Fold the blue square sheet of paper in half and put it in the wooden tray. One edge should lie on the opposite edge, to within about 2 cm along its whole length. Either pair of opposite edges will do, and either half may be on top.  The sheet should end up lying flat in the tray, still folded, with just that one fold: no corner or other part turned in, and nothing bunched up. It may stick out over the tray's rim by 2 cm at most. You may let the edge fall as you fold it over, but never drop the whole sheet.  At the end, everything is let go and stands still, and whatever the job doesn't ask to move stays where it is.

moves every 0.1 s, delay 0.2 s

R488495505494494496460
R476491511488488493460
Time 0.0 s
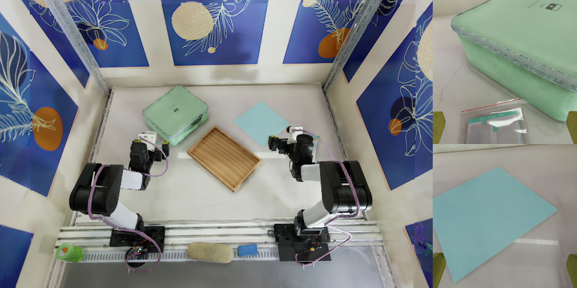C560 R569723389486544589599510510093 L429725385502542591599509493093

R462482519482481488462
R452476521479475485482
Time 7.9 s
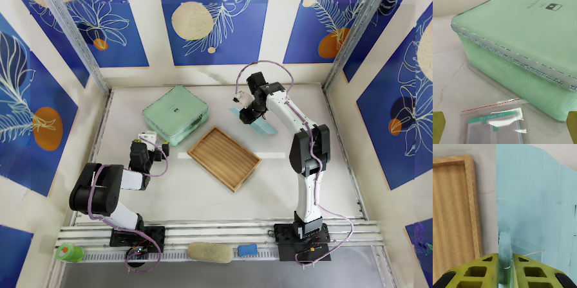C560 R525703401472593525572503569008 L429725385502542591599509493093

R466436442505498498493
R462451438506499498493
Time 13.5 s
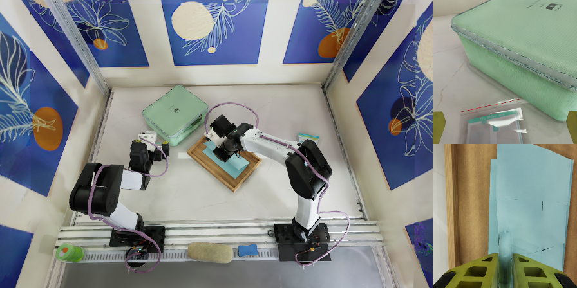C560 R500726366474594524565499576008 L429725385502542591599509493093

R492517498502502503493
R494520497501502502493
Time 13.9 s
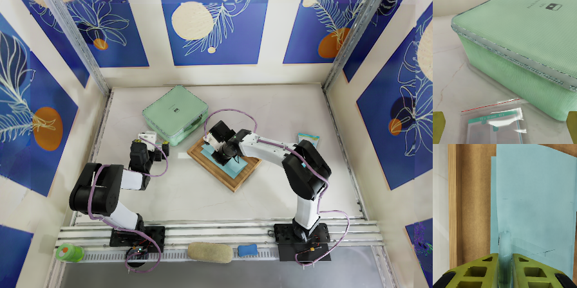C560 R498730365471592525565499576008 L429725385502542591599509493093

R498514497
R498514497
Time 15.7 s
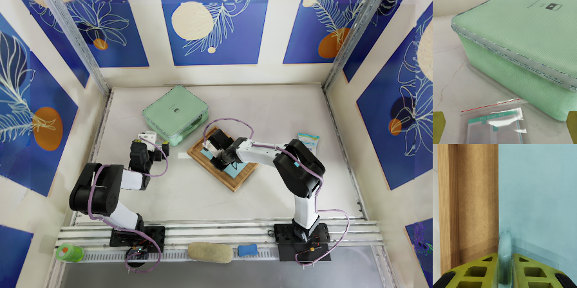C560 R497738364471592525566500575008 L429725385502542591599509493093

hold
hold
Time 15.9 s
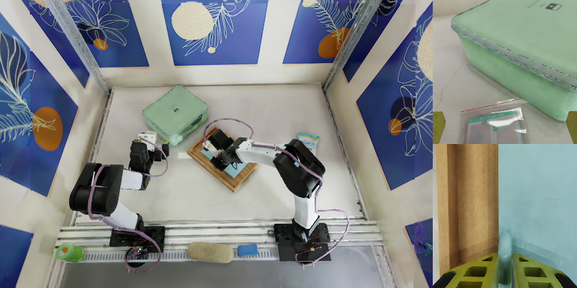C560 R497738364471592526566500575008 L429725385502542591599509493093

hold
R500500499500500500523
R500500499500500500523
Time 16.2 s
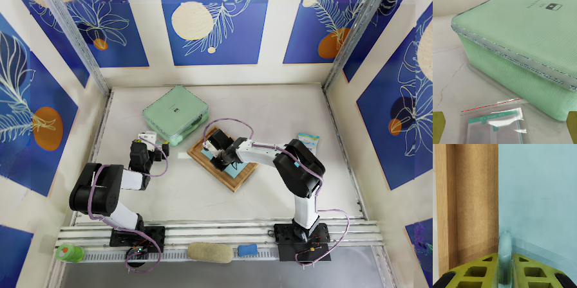C560 R497738364471592526566500575008 L429725385502542591599509493093

R500500500500500500517
hold
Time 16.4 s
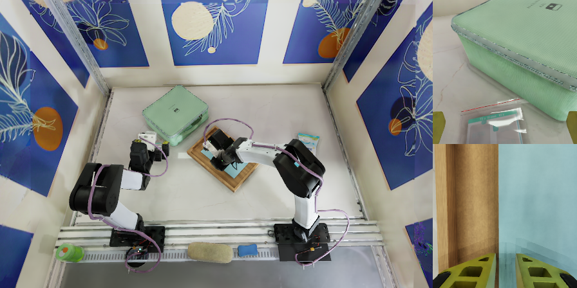C560 R497738364471592526566500575029 L429725385502542591599509493093

hold
hold
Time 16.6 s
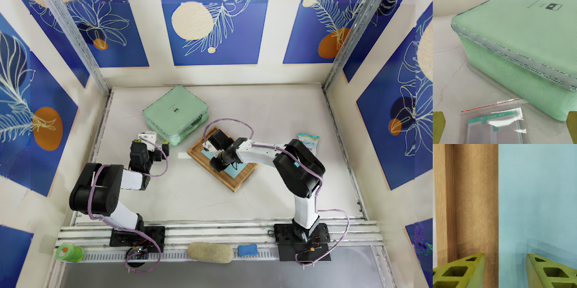C560 R497738364471592526566500575030 L429725385502542591599509493093

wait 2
R499487500
R499475500
R502456497
R505437495
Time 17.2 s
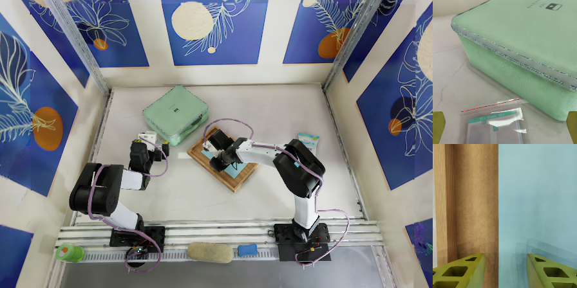C560 R498738363472593525566500575030 L429725385502542591599509493093

R513425488
R520421481
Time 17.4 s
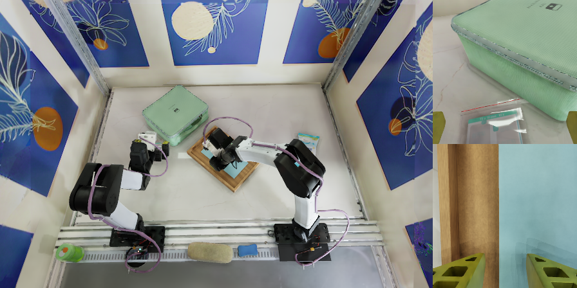C560 R497733364472593525566500575030 L429725385502542591599509493093

R523434478
R524448477
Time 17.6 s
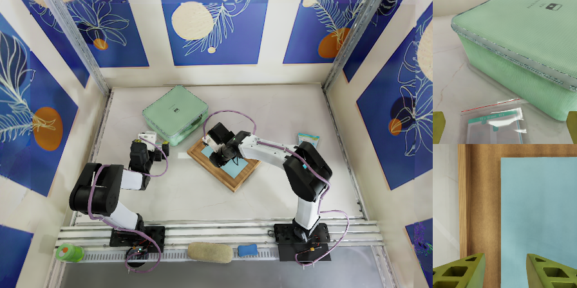C560 R498721363470591527566500575030 L429725385502542591599509493093

R518468482498500497500
R513480487498500497500
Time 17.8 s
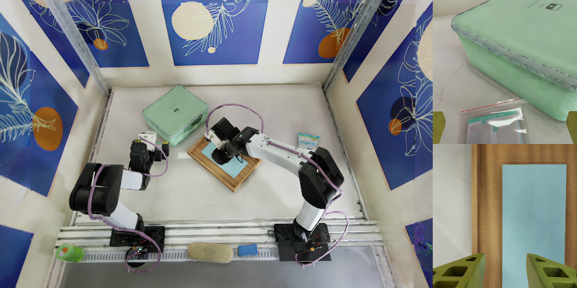C560 R501713361469591528566500575030 L429725385502542591599509493093

R508485491
R505484494
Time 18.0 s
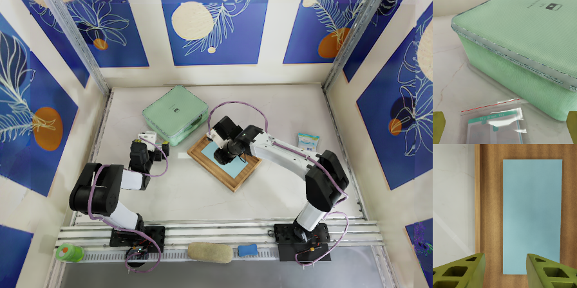C560 R503712359471592526566500575030 L429725385502542591599509493093

R504483496
R503482497
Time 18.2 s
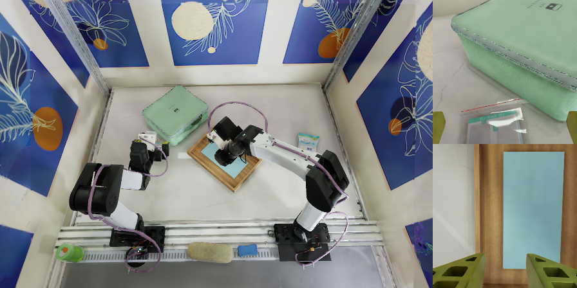C560 R503712358472593525566499575030 L429725385502542591599509493093

R502483498
R501487498
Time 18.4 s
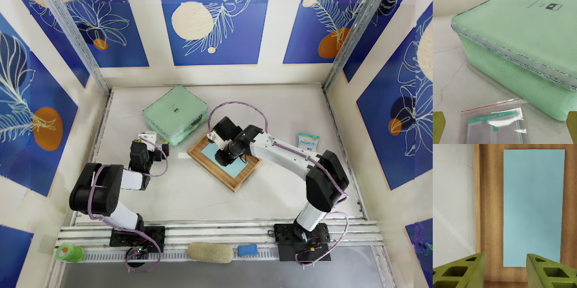C560 R504711358473593525566499575030 L429725385502542591599509493093

R501494499
hold
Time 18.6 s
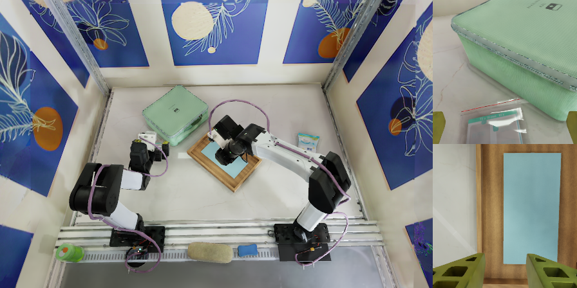C560 R504708357471592526566499575030 L429725385502542591599509493093

R501502500
R500502500
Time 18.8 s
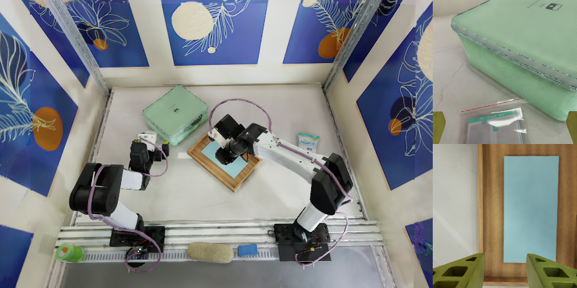C560 R504707357471592526566499575030 L429725385502542591599509493093

R499502501
hold
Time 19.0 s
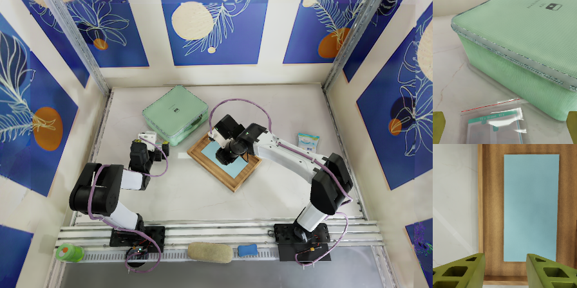C560 R504707357472592526566499575030 L429725385502542591599509493093

hold
hold
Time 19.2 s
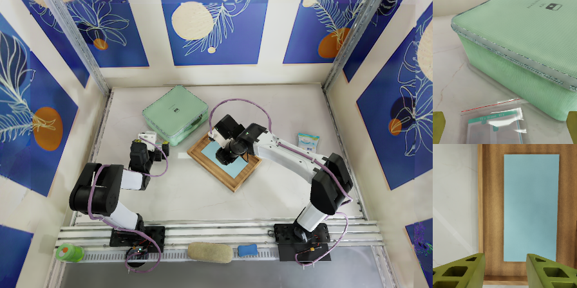C560 R504707357472592526566499575030 L429725385502542591599509493093

hold
hold
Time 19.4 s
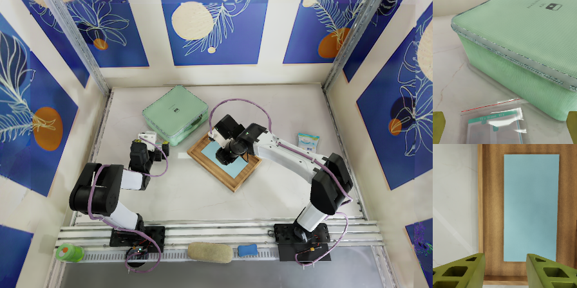C560 R504707357472592526566499575030 L429725385502542591599509493093

hold
hold
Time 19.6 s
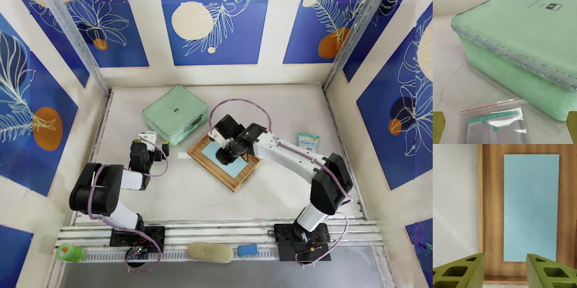C560 R504707357472592526566499575030 L429725385502542591599509493093

hold
hold
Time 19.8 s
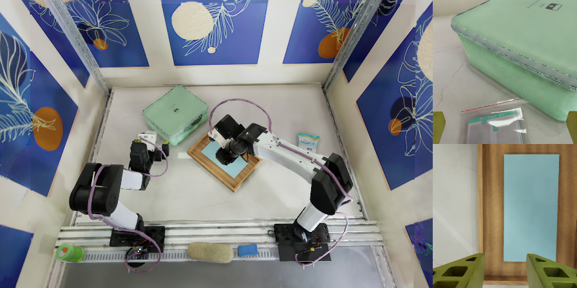C560 R504707357472592526566499575030 L429725385502542591599509493093

hold
hold
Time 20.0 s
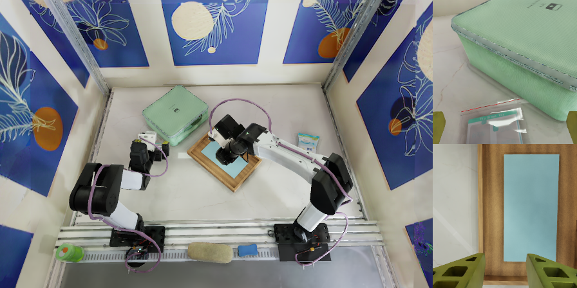C560 R504707357472592526566499575030 L429725385502542591599509493093

done
